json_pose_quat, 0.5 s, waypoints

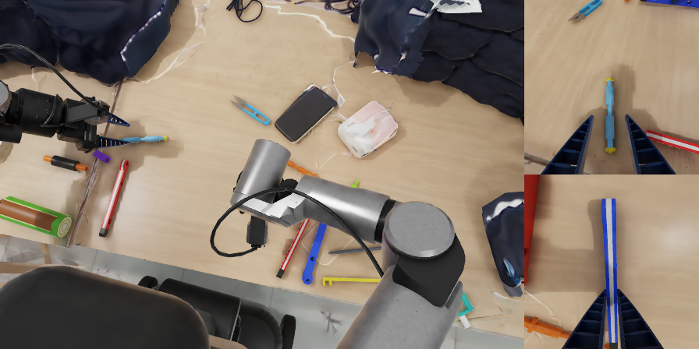R 327 -83 26, 4 -1 -100, -19 98 -2, 12. L 389 275 59, 22 -67 -71, -95 -31 0, 40. Camera 189 -120 911, 21 6 -98, 26 -97 0
{"right": {"position": [0.327, -0.083, 0.026], "rotation": [0.017, -0.096, 0.995, -0.008], "gripper": 0.012}, "left": {"position": [0.389, 0.275, 0.059], "rotation": [0.225, 0.749, -0.541, 0.311], "gripper": 0.040}}

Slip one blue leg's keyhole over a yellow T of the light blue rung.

{"right": {"position": [0.324, -0.078, 0.019], "rotation": [-0.002, 0.000, 1.000, -0.001], "gripper": 0.000}, "left": {"rotation": [0.225, 0.749, -0.540, 0.311], "gripper": 0.041}}
